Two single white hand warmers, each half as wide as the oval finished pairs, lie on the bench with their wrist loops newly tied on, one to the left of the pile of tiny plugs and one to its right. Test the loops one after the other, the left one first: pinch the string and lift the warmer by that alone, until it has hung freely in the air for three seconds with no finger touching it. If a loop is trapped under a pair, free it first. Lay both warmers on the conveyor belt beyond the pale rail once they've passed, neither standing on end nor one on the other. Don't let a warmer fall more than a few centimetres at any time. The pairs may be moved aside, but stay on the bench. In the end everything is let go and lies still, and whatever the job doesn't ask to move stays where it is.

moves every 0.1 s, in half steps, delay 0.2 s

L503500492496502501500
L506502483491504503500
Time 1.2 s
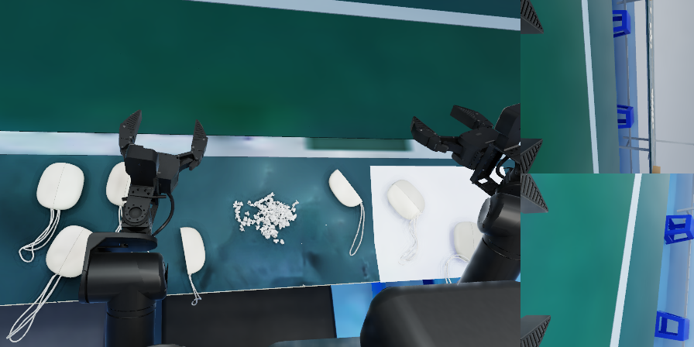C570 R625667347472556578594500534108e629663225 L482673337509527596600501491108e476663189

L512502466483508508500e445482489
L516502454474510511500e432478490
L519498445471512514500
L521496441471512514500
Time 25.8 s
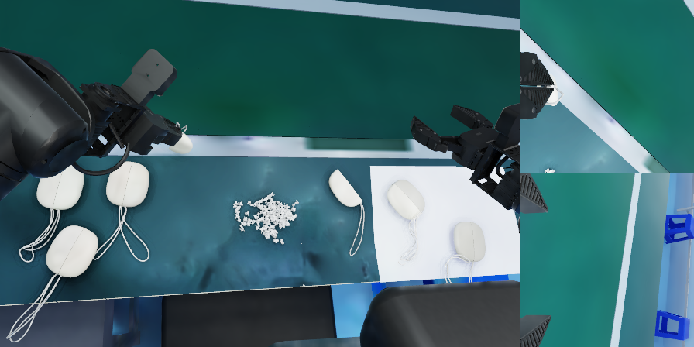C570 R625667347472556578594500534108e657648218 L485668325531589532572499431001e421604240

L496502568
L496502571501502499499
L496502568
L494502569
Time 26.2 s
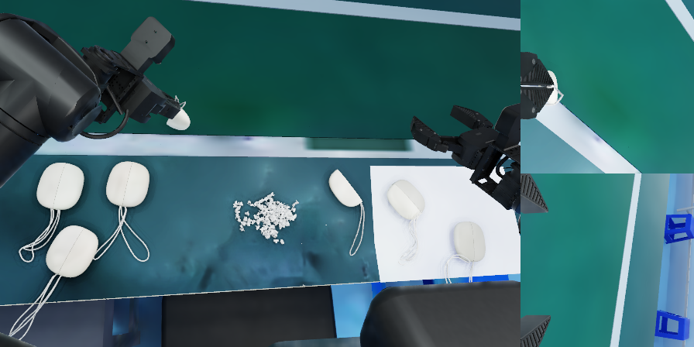C570 R625667347472556578594500534108e657648218 L483669339533589532571499430001e425606250

L496502573500502500499
L494502569
L493504568501502499499
L493504571
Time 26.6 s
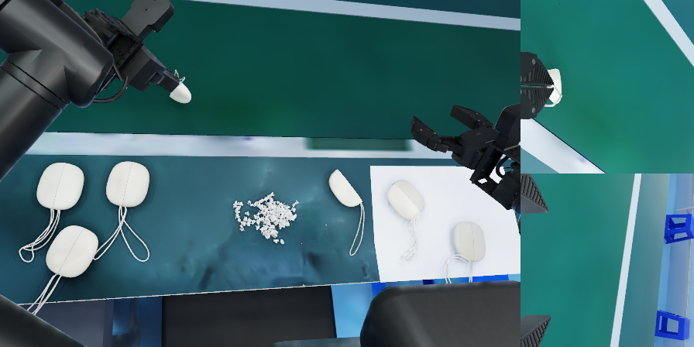C570 R625667347472556578594500534108e657648218 L482669353533589532570499429001e431606259

L493504565
L495506566500502500499e546506545
L493510571e553508549
L498510552
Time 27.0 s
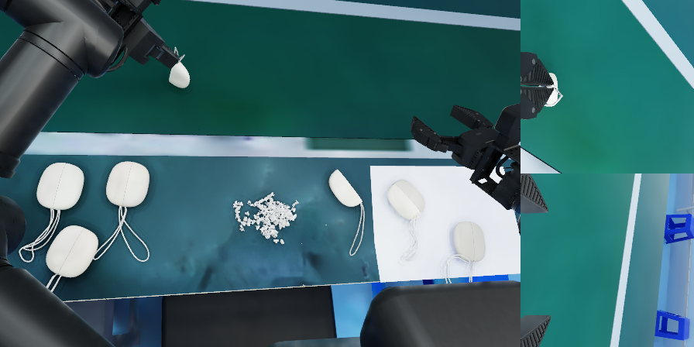C570 R625667347472556578594500534108e657648218 L480670367534589532569500427001e439606268

L488516542
L484520544
L478532524
L470536504
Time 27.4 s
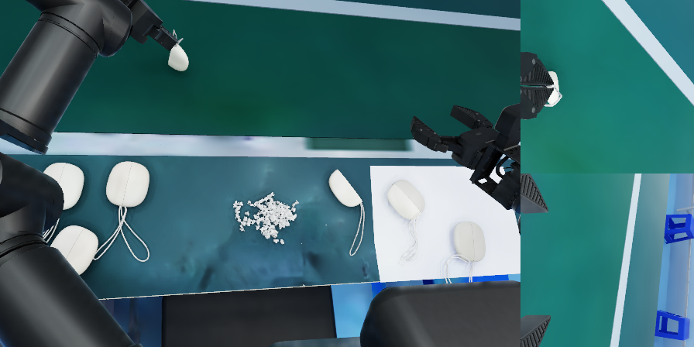C570 R625667347472556578594500534108e657648218 L479672376535588532569499427001e446607274

L459544481
L455548465
L457548458497500503499
L464548460496502504499
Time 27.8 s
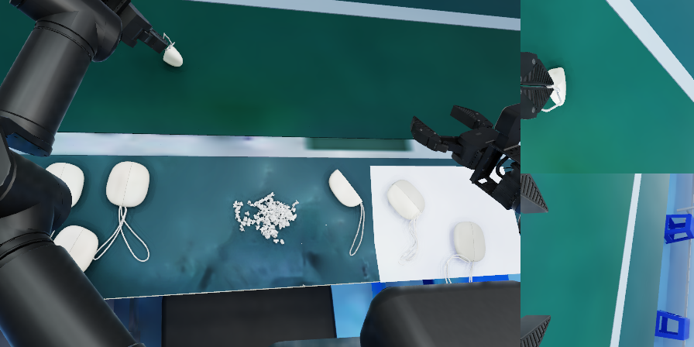C570 R625667347472556578594500534108e657648218 L471681375534588532569500428001e446609273

L481530474
L478534474493500507499
L469540468490500510499
L464550463488500511499
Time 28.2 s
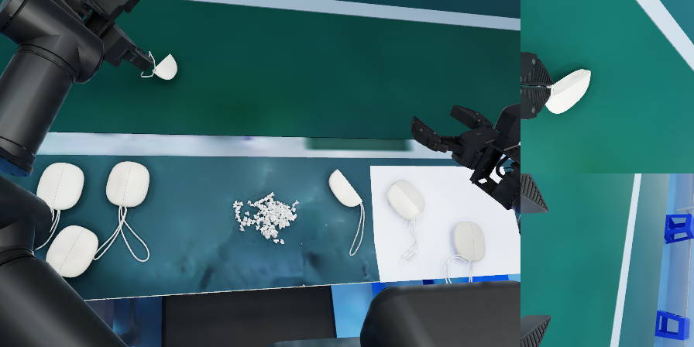C570 R625667347472556578594500534108e657648218 L466687369532590530569500427001e441612269

L468548467490500510499
L482532478493500507499
L485528484494500506499
L486528486494500506499
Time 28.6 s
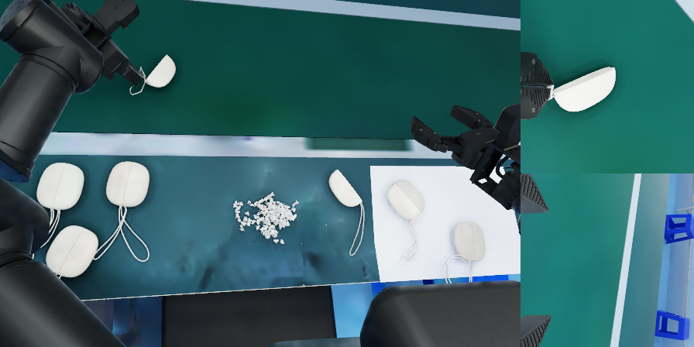C570 R625667347472556578594500534108e657648218 L460695363525594524569500427001e441613268

L489530486496500504499
L495522489
L495518491497500503499
L493516493
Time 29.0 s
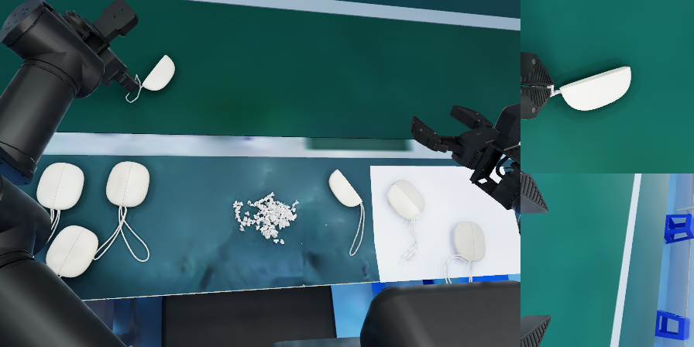C570 R625667347472556578594500534108e657648218 L457700361523595522569500427001e441614268

L496516493497500503499
L496518493
L499518493
L497516494497500503499
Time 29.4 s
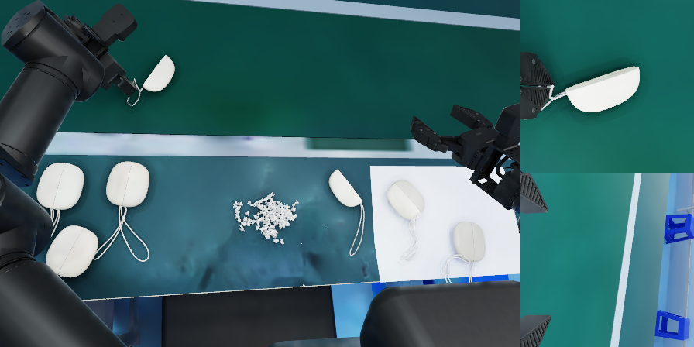C570 R625667347472556578594500534108e657648218 L456702360521596520569500427001e442615268

L499510496497500503539
L501504499499500501539
L503502500500500500532
L503502500500500500514
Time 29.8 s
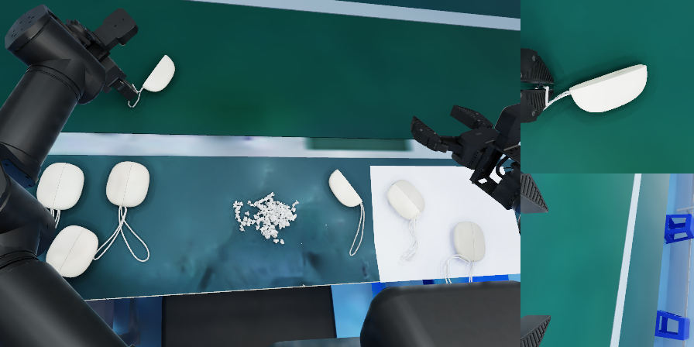C570 R625667347472556578594500534108e657648218 L455704359520596519569500427017e442615268

hold
hold
hold
hold
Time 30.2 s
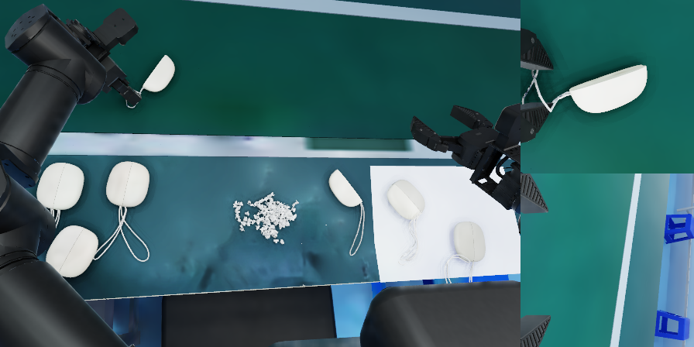C570 R625667347472556578594500534108e657648218 L455704359520596519569500428039e442615268

hold
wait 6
R493504487497498497500 L499490499
R489506474492496494500 L496482496
R478508454485494490500 L489464494
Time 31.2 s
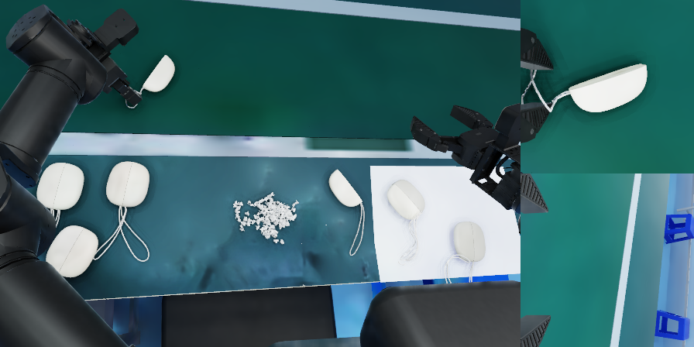C570 R625667347472557578594500534108e657647219 L456704359520596519569500427039e441615268

R474506444480492485500 L486452494
R475500454486492488500 L489458497
R478498457486492488500e509492524 L489456494500500500515
R474506444482492487500e505494537 L488450487500500500515
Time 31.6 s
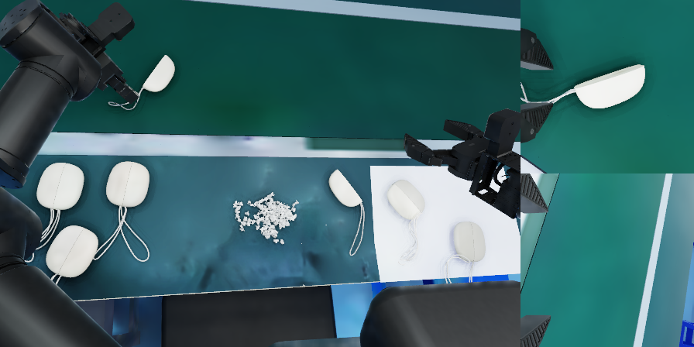C570 R621670336474568568592497539108e658647222 L454697358520596519569500427039e438612266

R477502450485492487500 L486448491503500500511
R473502449485492487500 L488448487500500500540
R477510442479492484500e557434534 L488444481500500500538
R478512443478492485500e566414528 L485448484501500501529
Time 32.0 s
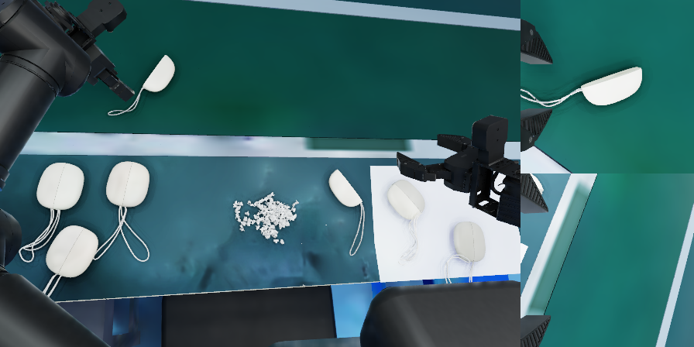C570 R615672324477579557590494544108e662642227 L453688354521596518569499428061e434608263

R480516442479492484500 L489464488501500501529
R477518436478490483500 L493474493501502501520
R476516440480490485500e545398538 L492480491500500500514
R477514442480492485500e532408544 L492488494500500500506
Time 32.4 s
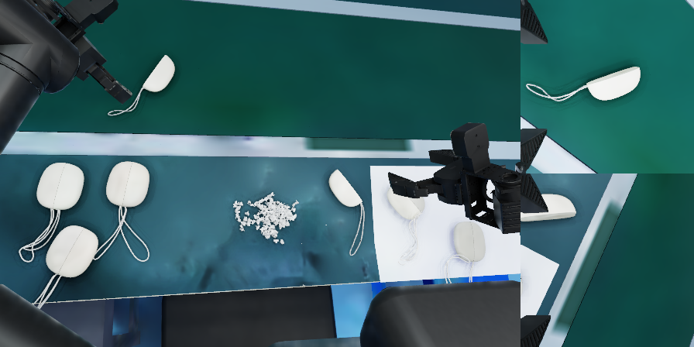C570 R611674313482588545587493549108e671628233 L451680352521596519569500427097e431605260

R476514432478490483500 L494496497
R476512440480490485500 L497498500
R475508454485492490500 L494500500
R478506463487494493500 L494500500
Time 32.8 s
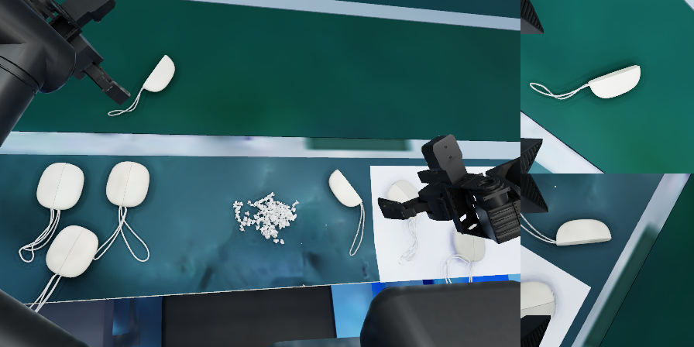C570 R605678298491596528582491556108e676614243 L451678351521596519568499427108e431604259

R481506471489494494500e489496532 L494498500
R485504476492496494500e494488528
R492502483494496494500
R490502484496496496500
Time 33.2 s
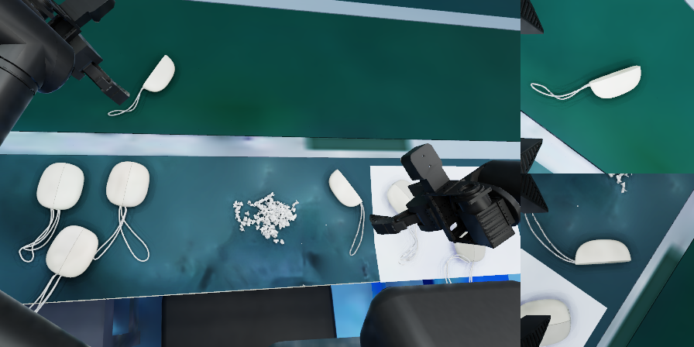C570 R602679292495598520580492559108e673615248 L450678351521596519568499427108e430604259

R490502487494498497500
R490502487e500482517
R492502489496498499500e500476517
R496498490497496494500
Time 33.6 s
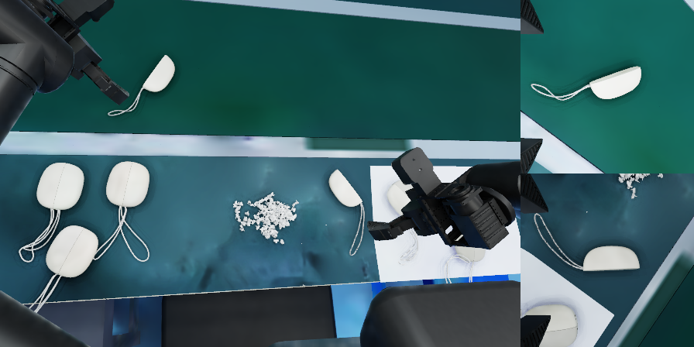C570 R600680288497599515579493560108e672615252 L450678351521596519568499427108e430604259

R495500491
R493500496e500490508
Re501488504
hold
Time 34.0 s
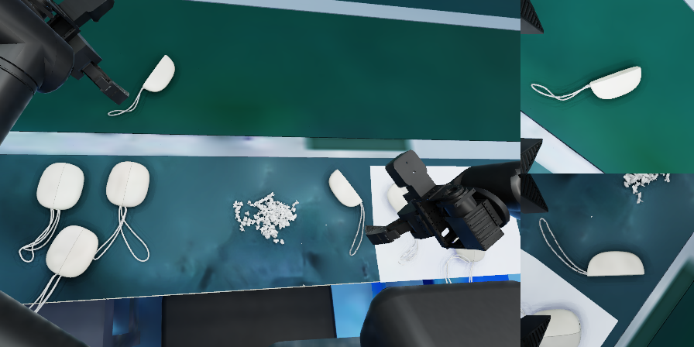C570 R600680286499599514578492562108e672613254 L450678351521596519568499427108e430604259

hold
hold
R500506500499506501495
R501510499496514501495
R503520494496524501486
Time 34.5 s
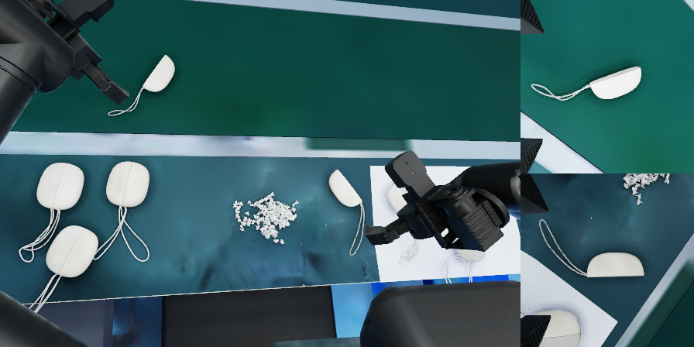C570 R599680287499599514579492560108e672612254 L450678351521596519568499427108e430604259

R504528493493532501487e507490490
R503530486491534503480e509488492
R504528493494534500486
R503528492493534501481
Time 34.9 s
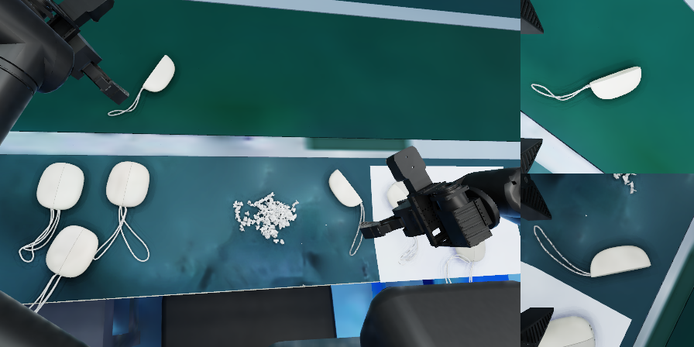C570 R600684286500599510589495545094e673612252 L450678351521596519568499427108e430604259

R502532487491534503486
R503532489493534501480
R503530489493530501486
R504520490496518501491
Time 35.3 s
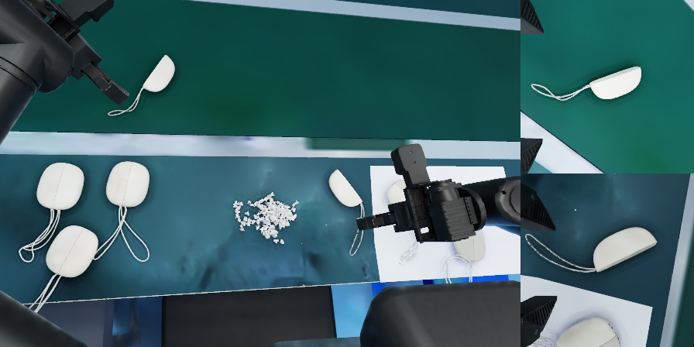C570 R600690285501600506598498518070e674612250 L450678351521596519568499427108e430604259

R503516492496516501486e503492500
R502514493496518501488
R501512496496516501492
R500512497497516500500
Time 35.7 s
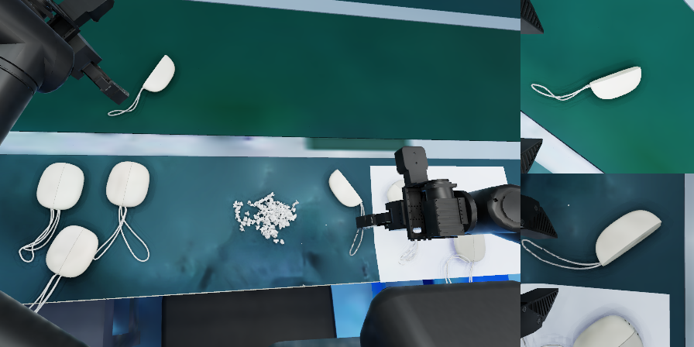C570 R601694283500600503600500504054e674612249 L450678351521596519568499427108e430604259

R500516494497516500494
R500516492496516501494
R499510493496508501500
R499504496
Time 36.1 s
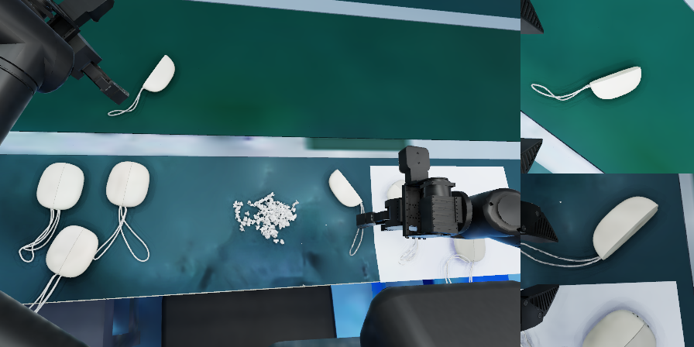C570 R601696283500600501600500492047e674612249 L450678351521596519568499427108e430604259

hold
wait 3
R501512499
R501522499
R500532497500500500495
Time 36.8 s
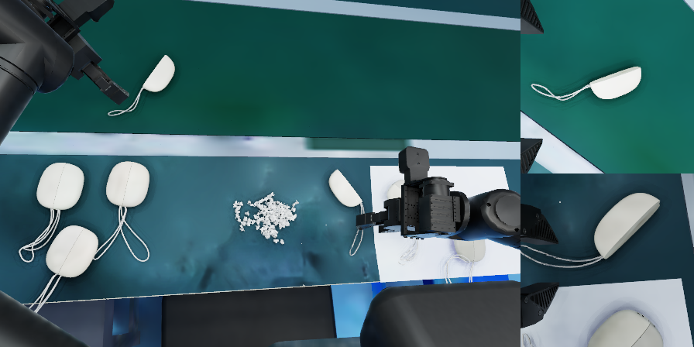C570 R601697283500600500600500491046e674613249 L450678351521596519568499427108e430604259

R499532499500500500495
R500530497
R499522499
R500518497
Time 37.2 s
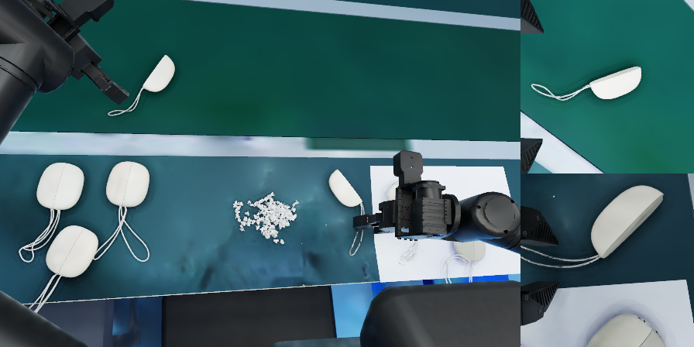C570 R601703283500600501600500491042e674615249 L450678351521596519568499427108e430604259

R499516499
R499516499
R499516499
R499514499
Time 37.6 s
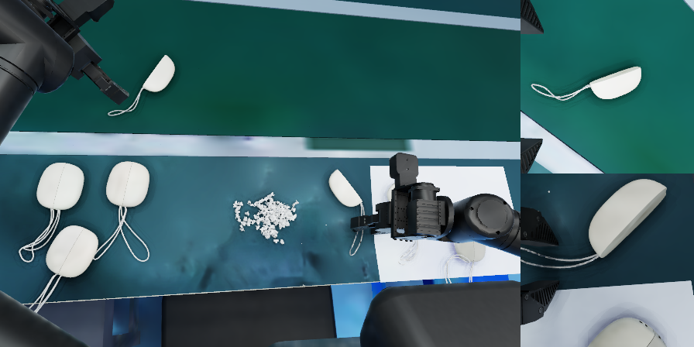C570 R601707283500600500600500491041e673616249 L450678351521596519568499427108e430604259

R499512499
R499506499500500500494
R500502500500500500494e501492504
R500502500500500500489e501492504
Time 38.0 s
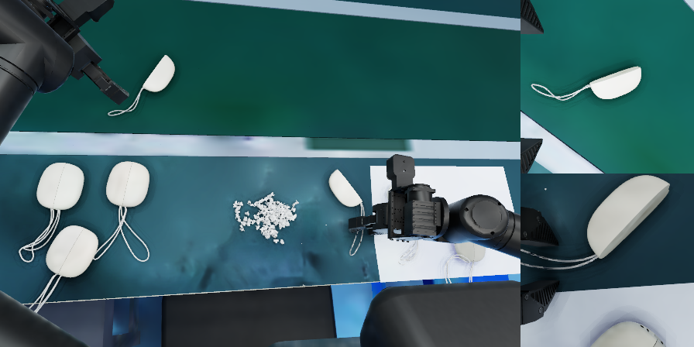C570 R601709283500600500600500491040e672617249 L450678351521596519568499427108e430604259

R503502500500500500489
R504502499500500500489
R507502499499502499489
R507504499499502499489
